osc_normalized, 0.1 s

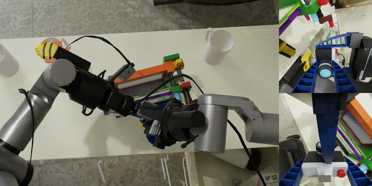R 327 -11 167, 18 40 -90, 94 -34 3, 78. L 338 13 189, -29 -85 -44, -19 -40 90, 32. Camera 138 31 1125, 28 1 -96, 2 -100 0

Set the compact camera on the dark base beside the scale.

[0.000, 0.000, 0.000, 0.000, 0.000, 0.000, -0.22, 0.000, 0.000, 0.000, 0.000, 0.000, 0.000, 0.59]
